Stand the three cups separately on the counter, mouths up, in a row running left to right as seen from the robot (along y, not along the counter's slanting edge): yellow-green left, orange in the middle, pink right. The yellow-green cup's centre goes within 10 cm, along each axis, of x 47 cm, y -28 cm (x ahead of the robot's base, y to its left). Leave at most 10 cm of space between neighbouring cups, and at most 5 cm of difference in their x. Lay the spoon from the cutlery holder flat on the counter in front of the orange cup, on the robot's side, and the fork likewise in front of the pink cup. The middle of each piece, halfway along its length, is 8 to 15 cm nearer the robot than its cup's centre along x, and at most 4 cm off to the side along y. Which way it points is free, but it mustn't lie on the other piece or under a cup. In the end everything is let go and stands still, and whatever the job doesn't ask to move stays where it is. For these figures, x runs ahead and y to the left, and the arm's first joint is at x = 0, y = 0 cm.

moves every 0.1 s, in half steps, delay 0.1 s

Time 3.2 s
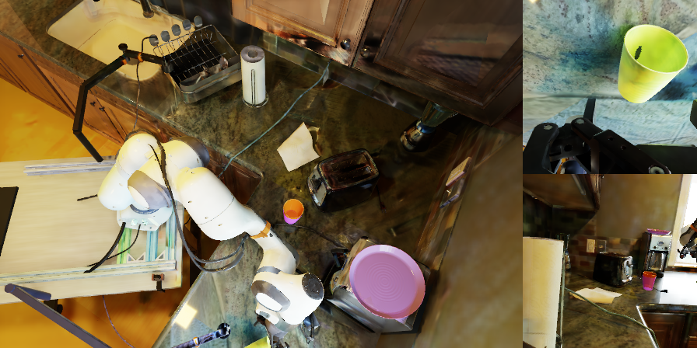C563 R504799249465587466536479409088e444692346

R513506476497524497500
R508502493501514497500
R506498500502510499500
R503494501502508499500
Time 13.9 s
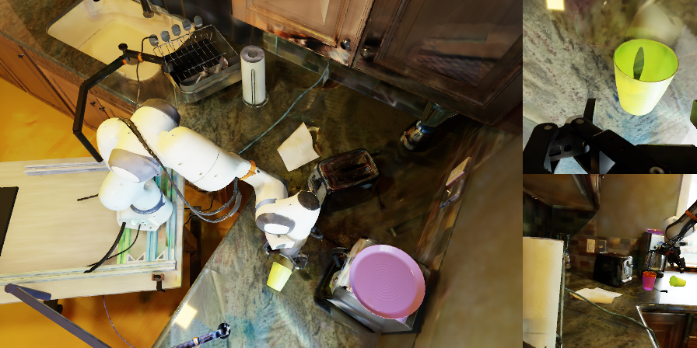C563 R519798311484594469590500456088e430677361

R508504499
R508502497
R507500495
R507500495
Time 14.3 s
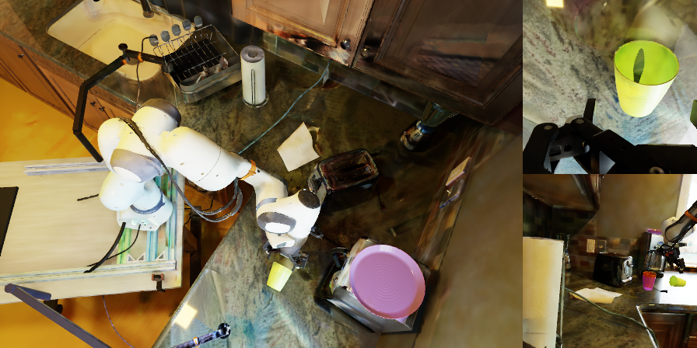C563 R520799311484593468590500456088e431678361

R506500498
R504500499
hold
hold
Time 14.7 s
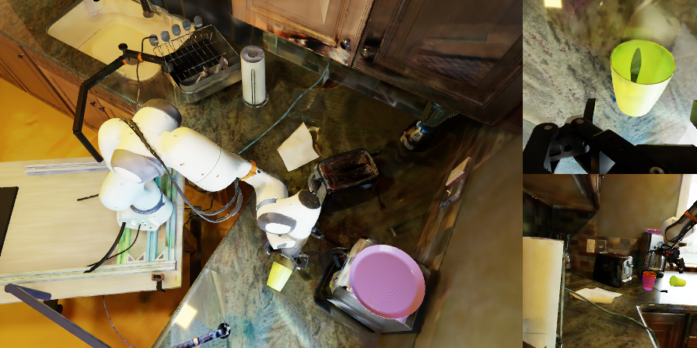C563 R520799310485593468590500456088e431678361

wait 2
R499514485
R496526472500502500500
R494544466
R495558468
R495566476
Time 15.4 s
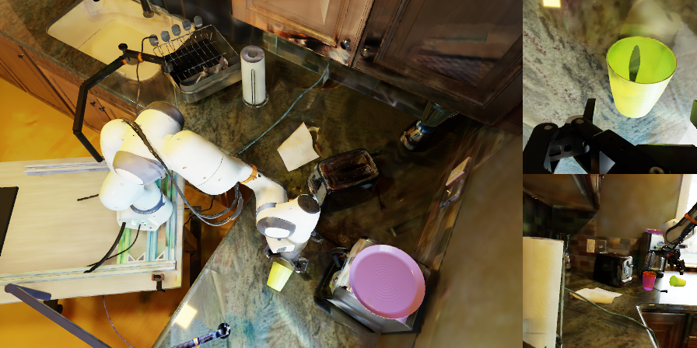C563 R520804307485593468590499456088e433679359

R494568483
R494566485
R493564488
R493554488
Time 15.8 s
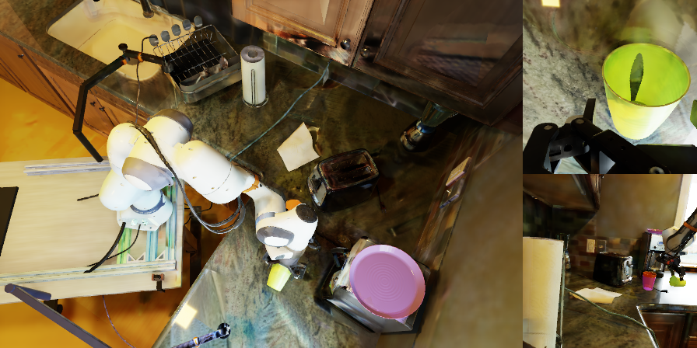C563 R519814305484593468590500456088e438683357

R492546490
R495528491
R496514495
R497502497
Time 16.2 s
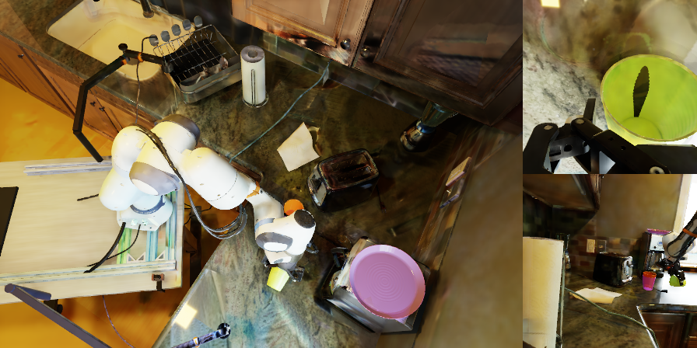C563 R519820304484593468590500456088e441685356

R497496497
R497496497
R497496497
R497496497
R497496499
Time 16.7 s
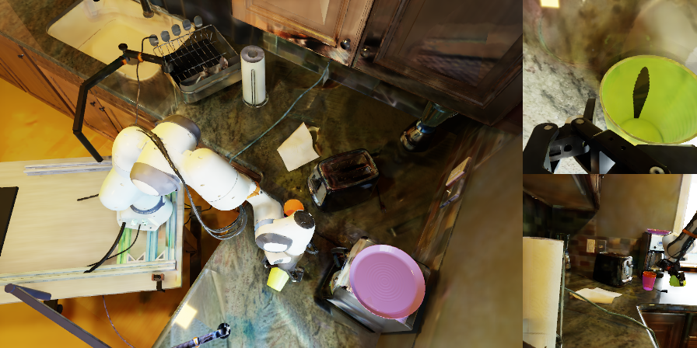C563 R519820303484593468590500455088e441685355

R498496501
R499496503
R500496504
R500498504
R499496503
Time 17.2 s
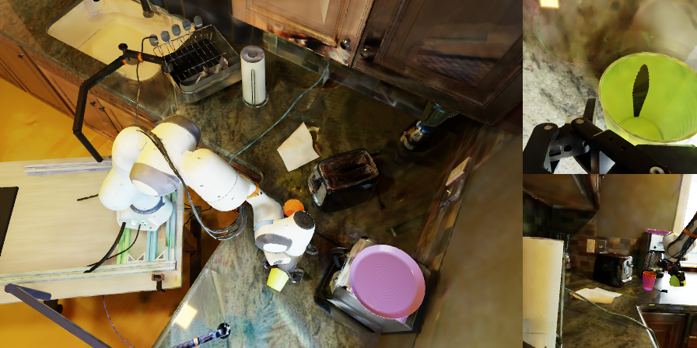C563 R519820303484593468589500455088e441685355

R496498501
R496498501
R496498501
R496500501
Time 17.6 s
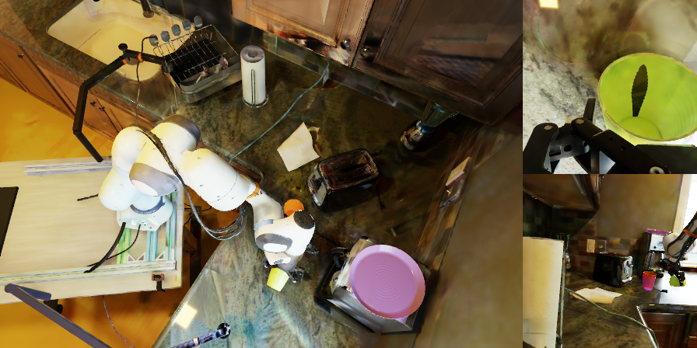C563 R519820303485593468589499455088e441685355

R494500502500500500460
R494500502500500500460
R494500502500500500460
R496500501500500500460
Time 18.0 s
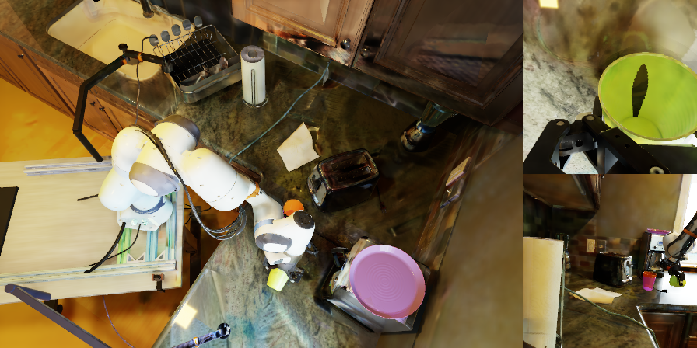C563 R519820303485593468589499455070e441685355

R498500501500500500460
R498500501500500500460
R500482500500500500460
R500464500
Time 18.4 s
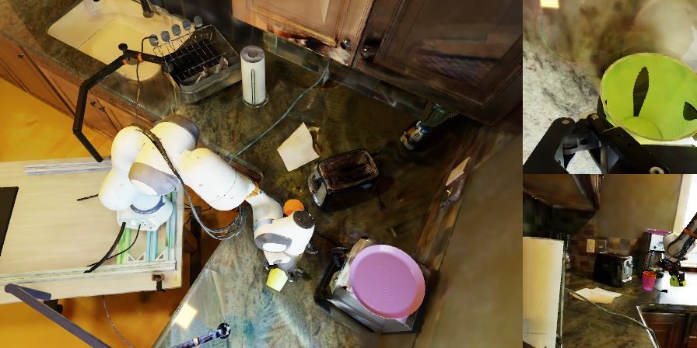C563 R518820303485593468589499455070e440684356

R500438500
R496420501
R493436505
R492458507
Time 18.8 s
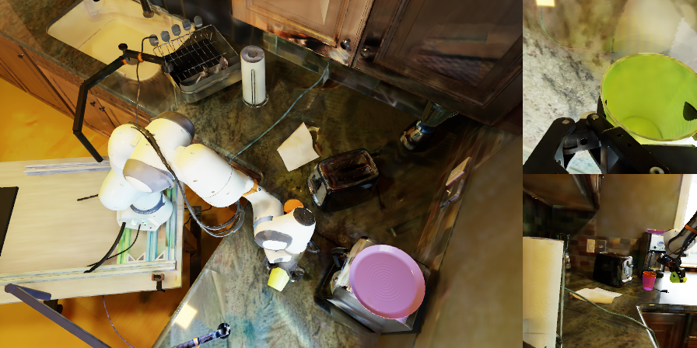C563 R520811302486593466589497455070e437682357

R491484510506500504490
R491500510507500506490
R493506509507500506490
R497504510507500506490
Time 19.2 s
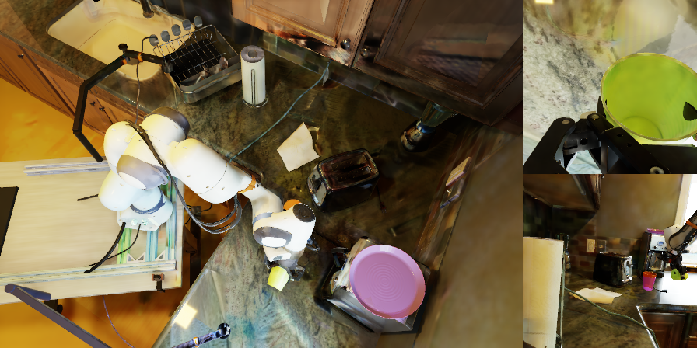C563 R519808302486593466589497455070e435680358

R501504508506500504490
R504502505
R507500502
R508500497
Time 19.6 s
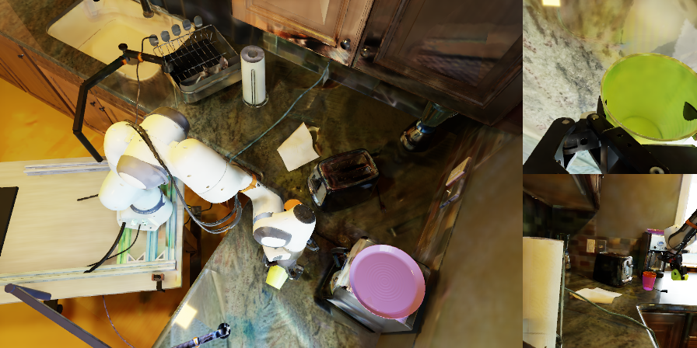C563 R518809304484593468589500455070e435681358

R508500497
R508502497
R506504498
R504504499
